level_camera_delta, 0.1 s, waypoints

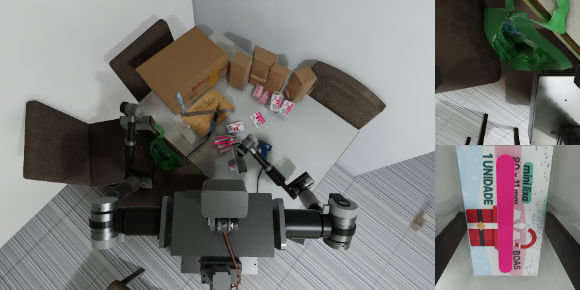R 111 1338 295, 0 100 -1, -21 1 98, 49. L -392 1241 456, 2 100 -1, 100 -2 0, 82. Camera 1354, 0 96 29, 100 0 0

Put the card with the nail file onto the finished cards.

R500499499500499500512 L500499501500500500500
